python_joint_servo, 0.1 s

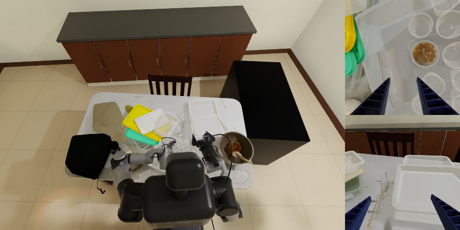R joints 11 -19 6 -136 -10 39 -80, 438 -210 173, 96 16 -25, 16 -99 -2, 103. L joints -59 37 -64 -127 36 105 41, 330 75 82, 42 3 -91, -60 -74 -30, 47. Camera -88 31 1330, 52 -4 -85, -7 -100 0
right.servo_j([0.187, -0.337, 0.103, -2.365, -0.170, 0.680, -1.401])
right.gripper.move(0.103)
left.servo_j([-1.022, 0.644, -1.111, -2.213, 0.628, 1.841, 0.723])
left.gripper.move(0.047)

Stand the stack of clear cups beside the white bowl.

left.servo_j([-1.053, 0.603, -1.144, -2.159, 0.615, 1.885, 0.689])
